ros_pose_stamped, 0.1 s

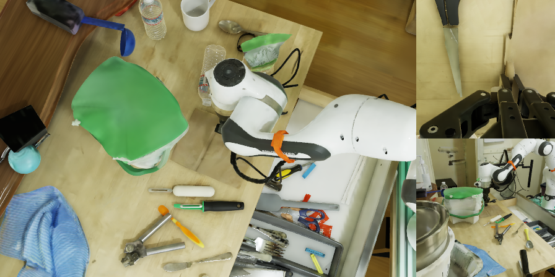R 617 -235 19, -2 1 -100, 30 95 0, 9. Camera 614 158 1310, 4 -25 -97, -99 -11 -1
pose: {position: {x: 0.6172, y: -0.2347, z: 0.0185}, orientation: {x: -0.152, y: -0.988, z: -0.003, w: 0.012}}
gripper: {position: 0.0086}

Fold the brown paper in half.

pose: {position: {x: 0.6168, y: -0.2349, z: 0.0200}, orientation: {x: -0.152, y: -0.988, z: 0.000, w: 0.011}}
gripper: {position: 0.0000}
